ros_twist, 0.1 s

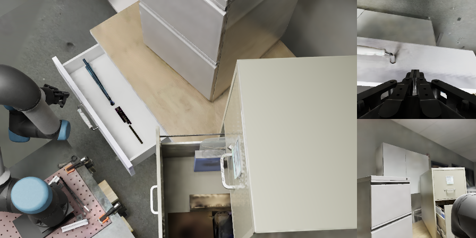R 288 370 -22, 61 10 -79, -16 99 0, 1. Camera 196 -540 1645, 22 30 -93, 80 -60 0

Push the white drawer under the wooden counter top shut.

twist: {linear: {x: 0.052, y: 0.008, z: -0.109}, angular: {x: 0.00, y: 0.01, z: 0.02}}
gripper: {position: 0.000}
